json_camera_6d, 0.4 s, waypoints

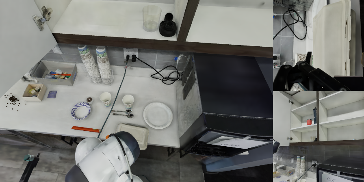R -64 369 958, 51 -52 68, -5 77 63, 88. Camera 1080, 0 -55 -84
{"arm": {"position": [-0.064, 0.369, 0.958], "rotation": [0.858, 0.358, -0.368, -0.051, 0.773, 0.633], "gripper": 0.088}}

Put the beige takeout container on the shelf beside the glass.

{"arm": {"position": [-0.042, 0.351, 0.991], "rotation": [0.850, 0.374, -0.370, -0.076, 0.784, 0.616], "gripper": 0.088}}
